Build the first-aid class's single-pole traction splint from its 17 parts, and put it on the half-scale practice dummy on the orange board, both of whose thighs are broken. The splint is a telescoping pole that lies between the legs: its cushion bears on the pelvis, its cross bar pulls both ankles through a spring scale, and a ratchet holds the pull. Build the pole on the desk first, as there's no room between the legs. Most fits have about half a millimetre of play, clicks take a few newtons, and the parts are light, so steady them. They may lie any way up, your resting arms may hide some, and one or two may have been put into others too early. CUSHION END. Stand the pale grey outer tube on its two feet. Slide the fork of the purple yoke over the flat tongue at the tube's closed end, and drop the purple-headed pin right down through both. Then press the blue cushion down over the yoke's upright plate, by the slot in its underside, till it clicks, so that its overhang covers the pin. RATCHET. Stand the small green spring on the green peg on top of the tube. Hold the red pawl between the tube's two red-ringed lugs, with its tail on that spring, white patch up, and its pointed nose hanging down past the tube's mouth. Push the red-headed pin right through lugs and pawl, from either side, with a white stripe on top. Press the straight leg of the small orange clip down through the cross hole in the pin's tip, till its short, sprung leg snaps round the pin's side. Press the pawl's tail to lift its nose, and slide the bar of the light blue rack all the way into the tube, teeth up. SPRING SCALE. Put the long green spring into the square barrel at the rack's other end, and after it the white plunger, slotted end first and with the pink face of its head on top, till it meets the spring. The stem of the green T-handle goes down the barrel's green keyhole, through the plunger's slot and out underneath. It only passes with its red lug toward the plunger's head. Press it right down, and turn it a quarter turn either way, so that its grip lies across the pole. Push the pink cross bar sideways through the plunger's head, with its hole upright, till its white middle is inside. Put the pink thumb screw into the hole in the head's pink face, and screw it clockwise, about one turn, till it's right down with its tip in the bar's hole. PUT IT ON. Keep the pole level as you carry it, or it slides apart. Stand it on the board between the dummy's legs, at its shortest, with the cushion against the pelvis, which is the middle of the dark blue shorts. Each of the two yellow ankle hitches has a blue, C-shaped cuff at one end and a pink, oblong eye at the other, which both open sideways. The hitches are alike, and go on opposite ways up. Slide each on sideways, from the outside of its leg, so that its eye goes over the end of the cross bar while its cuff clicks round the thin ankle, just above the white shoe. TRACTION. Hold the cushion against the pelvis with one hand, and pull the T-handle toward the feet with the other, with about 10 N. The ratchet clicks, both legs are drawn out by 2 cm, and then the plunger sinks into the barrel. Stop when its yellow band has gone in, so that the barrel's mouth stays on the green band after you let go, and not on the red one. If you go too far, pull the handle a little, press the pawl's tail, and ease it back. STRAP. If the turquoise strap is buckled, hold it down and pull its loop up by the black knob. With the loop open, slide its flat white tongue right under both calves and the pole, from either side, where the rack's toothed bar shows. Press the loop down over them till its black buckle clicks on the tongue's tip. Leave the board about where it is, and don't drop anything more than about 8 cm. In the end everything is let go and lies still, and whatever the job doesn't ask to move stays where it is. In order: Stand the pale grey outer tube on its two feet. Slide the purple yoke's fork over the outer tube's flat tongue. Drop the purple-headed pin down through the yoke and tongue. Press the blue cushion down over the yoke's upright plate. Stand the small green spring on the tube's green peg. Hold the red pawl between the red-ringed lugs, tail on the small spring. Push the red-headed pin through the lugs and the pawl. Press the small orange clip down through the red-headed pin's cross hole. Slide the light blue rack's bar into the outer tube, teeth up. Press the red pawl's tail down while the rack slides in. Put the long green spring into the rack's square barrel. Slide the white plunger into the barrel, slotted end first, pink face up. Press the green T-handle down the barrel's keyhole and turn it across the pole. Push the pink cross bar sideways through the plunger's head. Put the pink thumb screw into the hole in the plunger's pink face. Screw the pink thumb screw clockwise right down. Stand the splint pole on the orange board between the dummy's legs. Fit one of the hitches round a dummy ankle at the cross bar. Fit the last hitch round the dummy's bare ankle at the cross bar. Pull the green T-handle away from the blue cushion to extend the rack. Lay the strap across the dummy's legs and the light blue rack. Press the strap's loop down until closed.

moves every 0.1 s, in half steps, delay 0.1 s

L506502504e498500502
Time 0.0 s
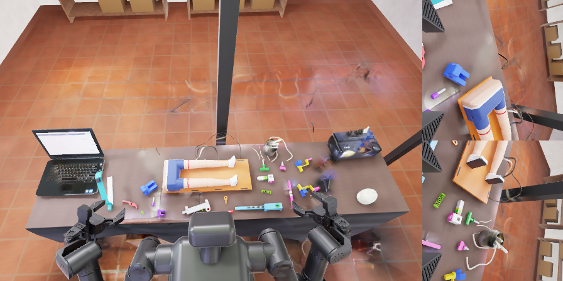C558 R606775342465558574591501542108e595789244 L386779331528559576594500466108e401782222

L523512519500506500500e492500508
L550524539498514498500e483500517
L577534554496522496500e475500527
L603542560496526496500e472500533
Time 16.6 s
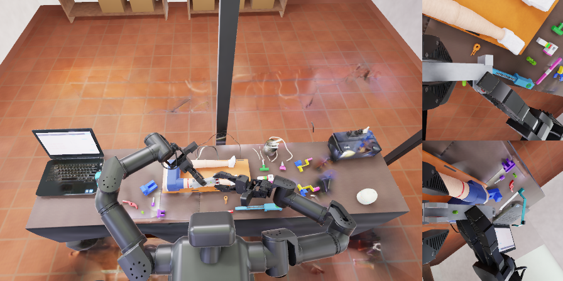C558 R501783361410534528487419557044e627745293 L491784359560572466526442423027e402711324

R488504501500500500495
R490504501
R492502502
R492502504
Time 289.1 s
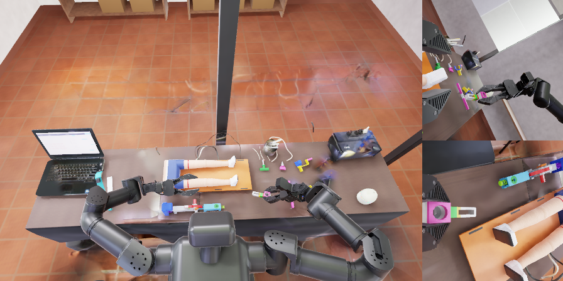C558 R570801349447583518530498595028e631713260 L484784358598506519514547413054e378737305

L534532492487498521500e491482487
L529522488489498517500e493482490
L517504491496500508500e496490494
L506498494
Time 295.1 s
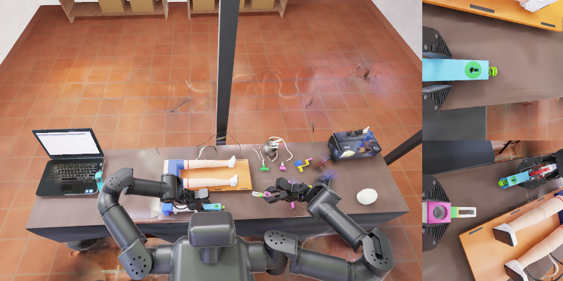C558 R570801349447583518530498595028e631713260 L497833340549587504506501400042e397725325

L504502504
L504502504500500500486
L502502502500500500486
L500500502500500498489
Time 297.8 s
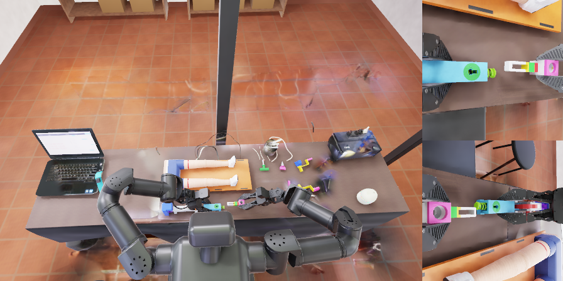C558 R536828343424565497496500600028e631737287 L498833340550586504506501400030e397726325

R496504498
hold
hold
hold
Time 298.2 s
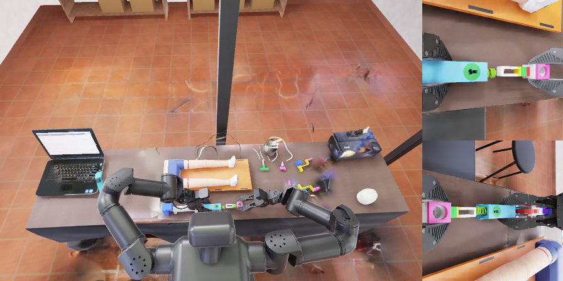C558 R535829343424565497495500600028e630738289 L498833340550586504506501400030e397726325

hold
R494500498
R488500499
R486500499
R488500499
R490500499
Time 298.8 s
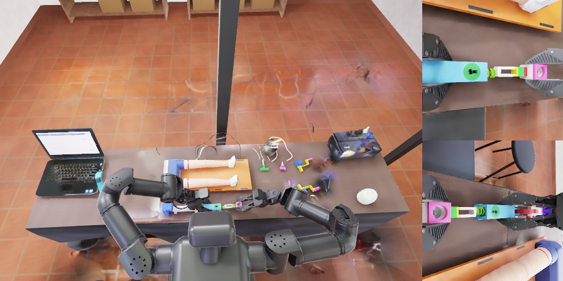C558 R533829342425565497495500600028e630738289 L498833340550586504506501400030e397726325

R490498499
R492498500
R492498500
R492500500
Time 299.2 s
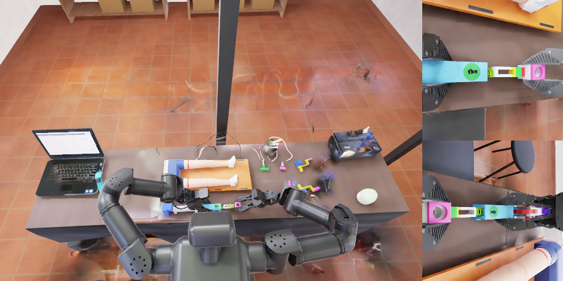C558 R532829342425566497496500600028e630738290 L498833340550586504506501400030e397726325

R492498500
R492498500
R492498500
R492498500
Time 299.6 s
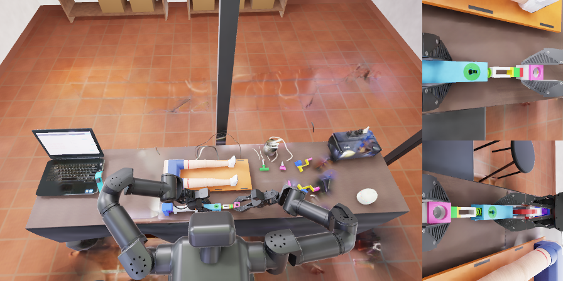C558 R531829342425566497495500600028e630738290 L498833340550586504506501400030e397726325

R494498502
R492498502
R492498502
R492498500
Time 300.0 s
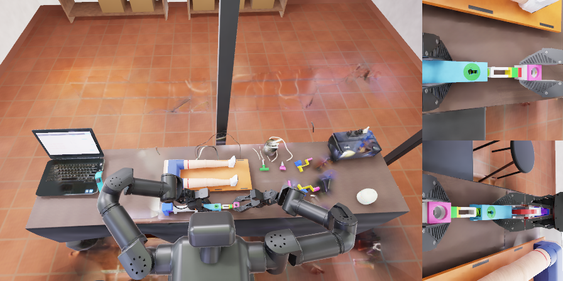C558 R530829342425566497495500600028e629739291 L498833340550586504506501400030e397726325

R494498502
R494498502
R494498502
R496498502
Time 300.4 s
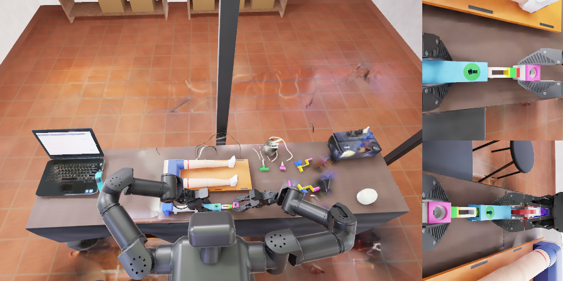C558 R529829342425566497495500600028e629739291 L498833340550586504506501400030e397726325

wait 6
R498500500
R496500500
R494500500
R494500498
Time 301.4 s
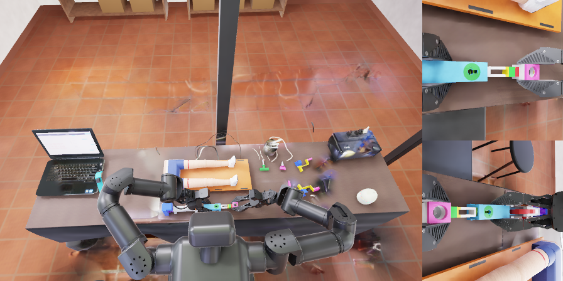C558 R528829342424565497495500600028e629739292 L498833340550586504506501400030e397726325

R494500498
R494500500
R494500500500498498490
R494500500
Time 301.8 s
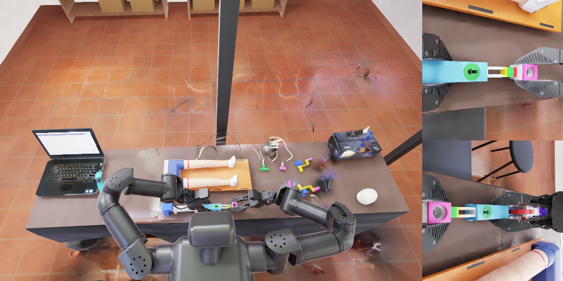C558 R527829342425566497495500600028e629739292 L498833340550586504506501400030e397726325

R494500498
R494500498
R494500498
R494500498
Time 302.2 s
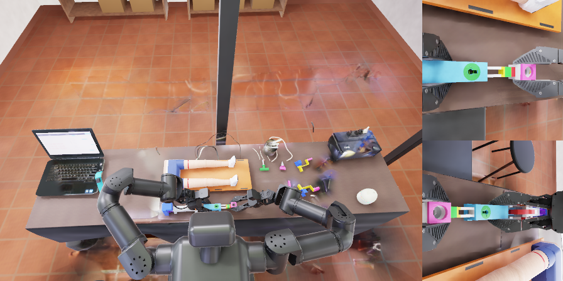C558 R526829342425566496495500600028e629739293 L498833340550586504506501400030e397726325

R494500498
R494500498
R494500498
R494500498
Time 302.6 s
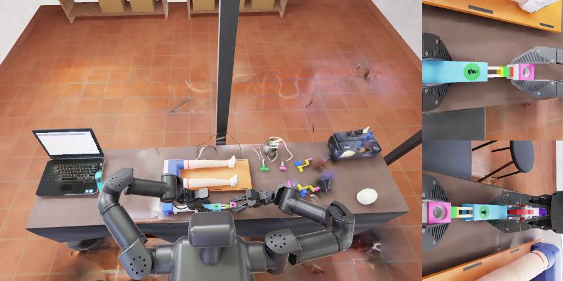C558 R525829342425566496495500600028e629740293 L498833340550586504506501400030e397726325

R494500498
R494500498
R494500498
R494500498
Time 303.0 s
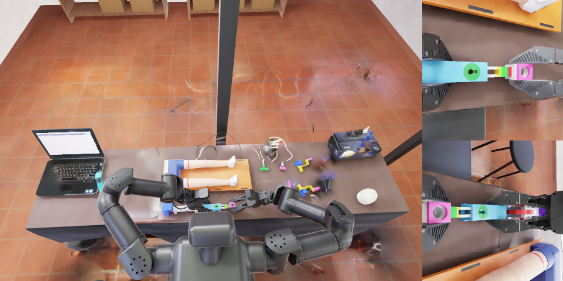C558 R525829342425566496495500600028e628740294 L498833340550586504506501400030e397726325

R494500498
R494500498
R494500498
R494500498
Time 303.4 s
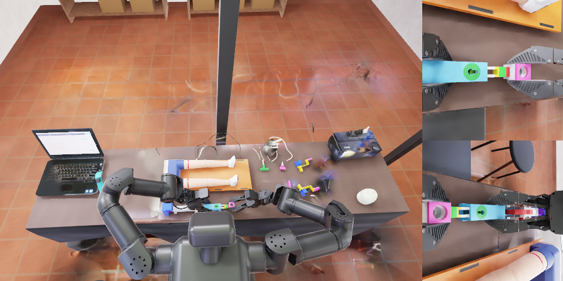C558 R524829342425566496495500600028e628740294 L498833340550586504506501400030e397726325

R494500498
R494500498
R494500498
R494500498
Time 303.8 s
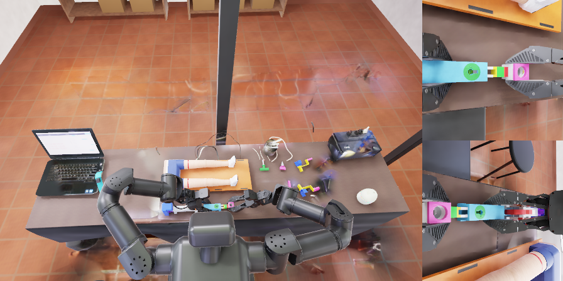C558 R523829342425566496495500600028e628740295 L498833340550586504506501400030e397726325

R494500498
R494500498
R494500498
R494500498
